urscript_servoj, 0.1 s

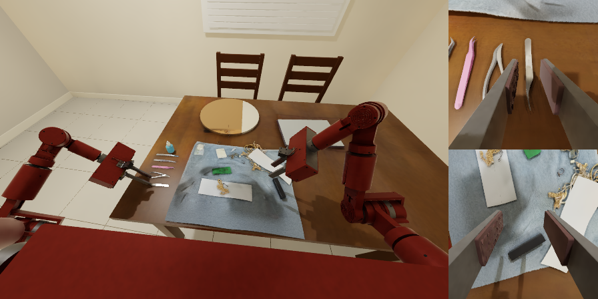R joints 150 -90 -98 -88 41 130 -38, 447 -150 140, 11 40 -91, 97 -26 0, 44. L joints -102 -55 93 -106 -82 98 65, 412 360 47, 0 -70 -72, -100 0 1, 23. Torso joints 588. Base. Head 6 49. Camera 112 5 616, 66 6 -75, 9 -100 0
servoj([2.6212, -1.5753, -1.7154, -1.5362, 0.7228, 2.2761, -0.6609]) # right
rq_move(135) # right
servoj([-1.7883, -0.9578, 1.6245, -1.8452, -1.4358, 1.7188, 1.1289]) # left
rq_move(193) # left
set_torso([0.588])
set_base([0.000, 0.000, 0.0000])
set_head([0.0987, 0.8506])

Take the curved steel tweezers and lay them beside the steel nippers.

servoj([-1.8475, -0.9193, 1.5990, -1.8785, -1.5043, 1.7704, 1.0572]) # left
rq_move(192) # left
set_base([0.000, 0.000, -0.0001])
set_head([0.0989, 0.8488])
